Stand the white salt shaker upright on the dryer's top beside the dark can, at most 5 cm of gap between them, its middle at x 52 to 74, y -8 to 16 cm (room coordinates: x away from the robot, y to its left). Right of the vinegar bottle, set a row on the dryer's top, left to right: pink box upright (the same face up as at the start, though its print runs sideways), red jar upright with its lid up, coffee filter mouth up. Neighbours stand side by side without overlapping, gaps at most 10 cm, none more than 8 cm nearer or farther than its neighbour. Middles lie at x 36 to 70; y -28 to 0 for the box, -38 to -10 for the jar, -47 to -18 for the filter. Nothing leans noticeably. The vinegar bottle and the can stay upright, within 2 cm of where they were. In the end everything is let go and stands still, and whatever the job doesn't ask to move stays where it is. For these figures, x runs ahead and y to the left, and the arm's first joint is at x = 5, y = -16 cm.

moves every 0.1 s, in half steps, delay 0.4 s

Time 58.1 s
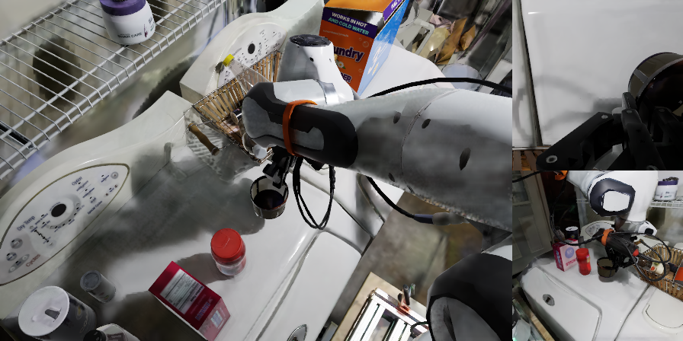C555 R518676355492598484442483420006e562564263

R495530492506494502494
R495520492506494502494
R495512492506494502494
R493510491506494502494
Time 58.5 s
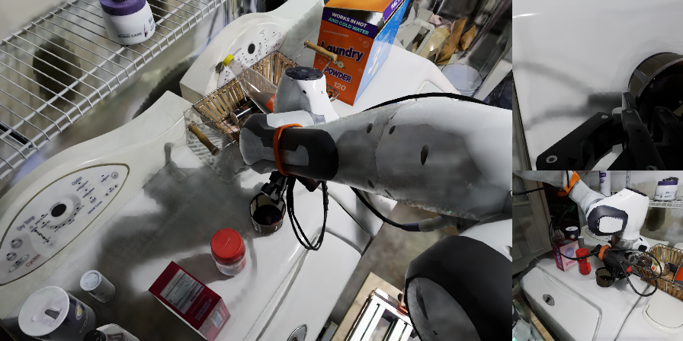C555 R518689354493599484441483421006e559565267

R493510491506494502494
R495510490504494502494
R495510488504494502494
R499510488
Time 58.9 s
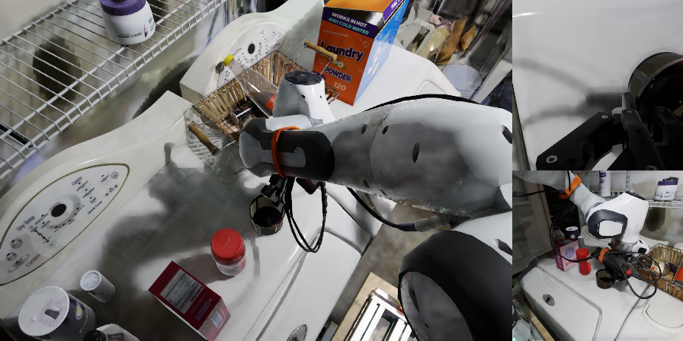C555 R518690354493599485440484421006e559565268

R501510488
R501510488
R501510490
R503510490
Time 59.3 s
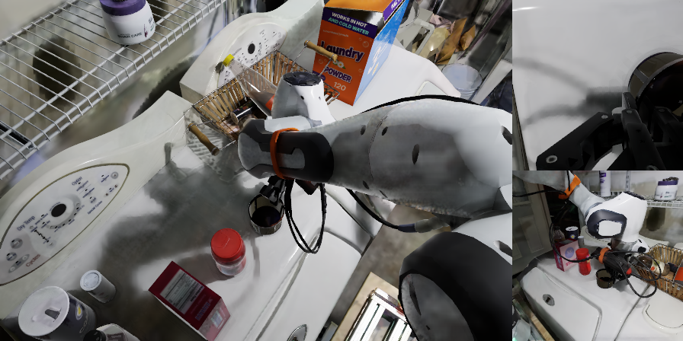C555 R517690354493599486442484420006e559565268

R503510490
R503510490
R500506496498500500526
R500500500500500500526
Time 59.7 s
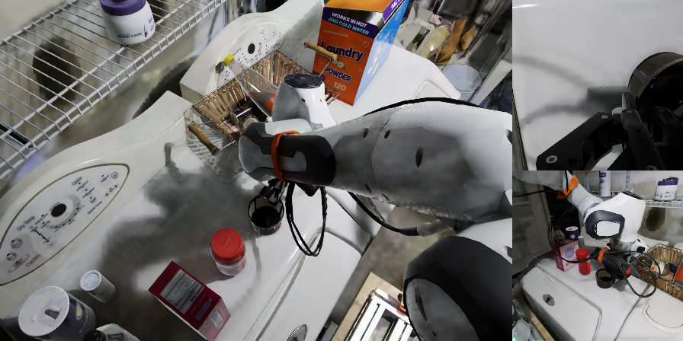C555 R517690354492599487443485419006e559565267

R500500500500500500525
R500496506500500500516
R501494508500502500507
R501494508
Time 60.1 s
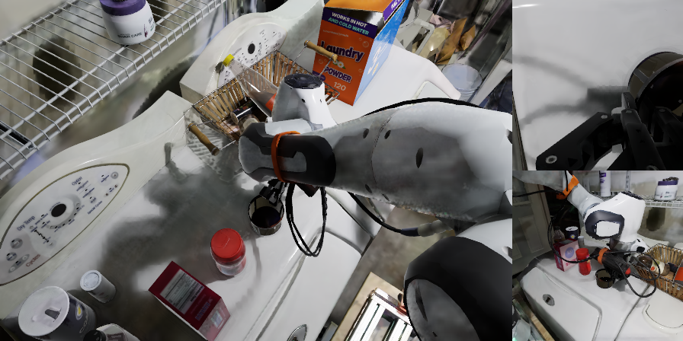C555 R517691354492599487443485419011e559565267

R503476510
R505458512
R507420515
R509386515
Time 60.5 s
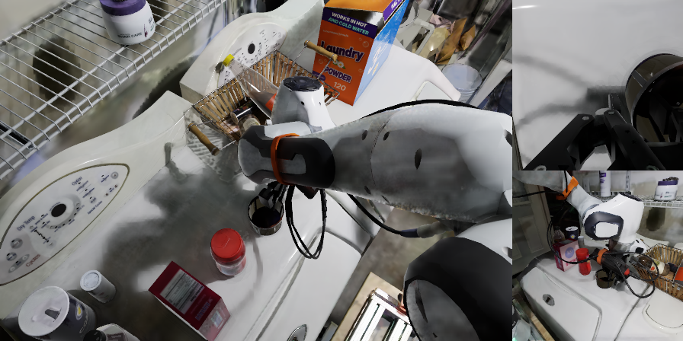C555 R516691353492599487443485419032e559565267

R510356507498500498526
R512338501498502498526
R512348495498502496540
R513364491498502494534
R515400489499502492530
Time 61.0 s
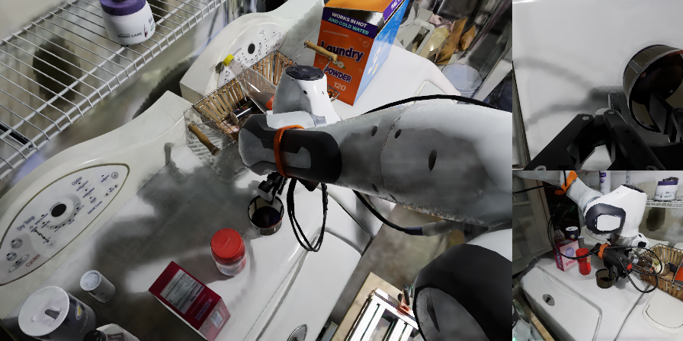C555 R515684355490599488443484419033e561564264

R513430491499502492521
R512458495499502490512
R512474497499502490500
R514480497497502490500
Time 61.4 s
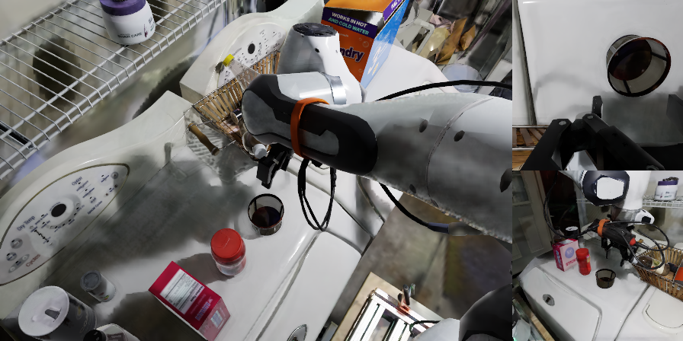C555 R515664355488599488444483419066e566563257

R514482497497502490500
R514482499499504490500
R514482501499504490500
R510484501499502492500
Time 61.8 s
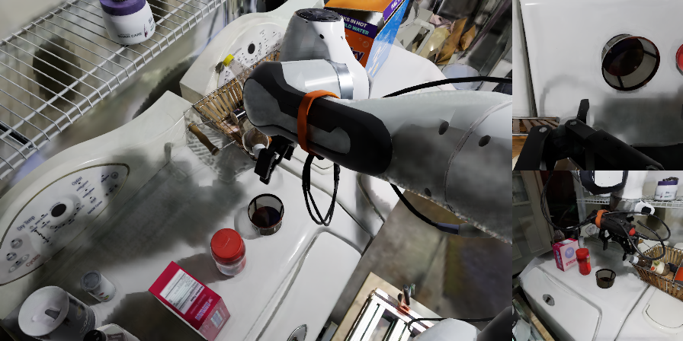C555 R515659354488599488444483419083e568563255

R506488500
R504494500
hold
hold
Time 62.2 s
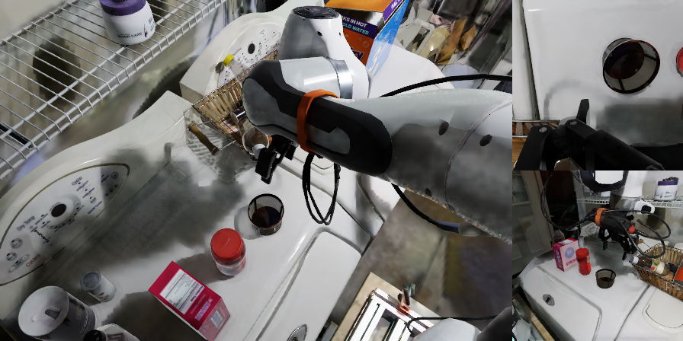C555 R516658354491599488443485419083e568563255

hold
hold
hold
hold
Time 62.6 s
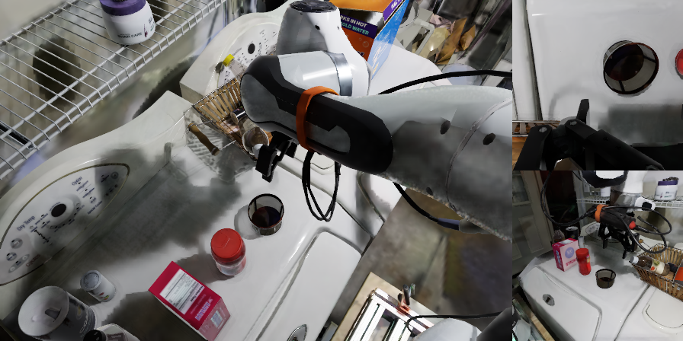C555 R516656354492599487443485419083e568563255

hold
hold
hold
hold
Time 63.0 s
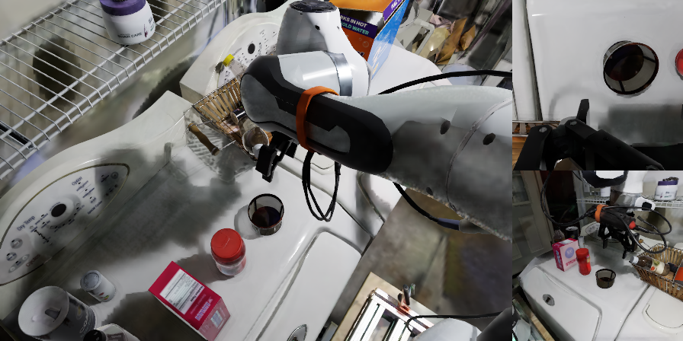C555 R516656354492599487443485419083e568563255

hold
hold
hold
hold
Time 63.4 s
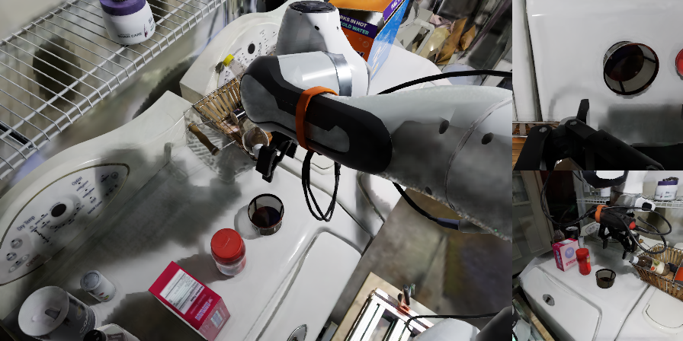C555 R516657354493599487443485420083e567563255

hold
hold
hold
hold
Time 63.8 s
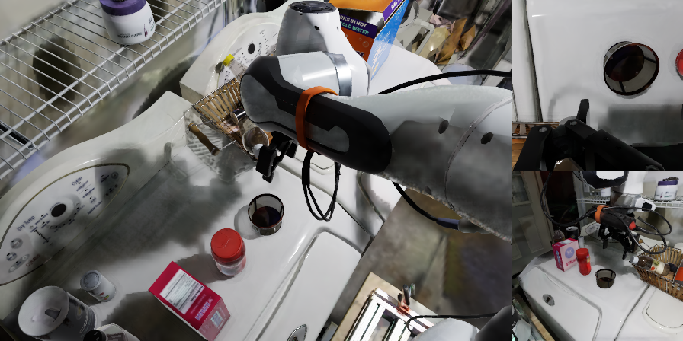C555 R517657354493599487442485420083e567563255

done
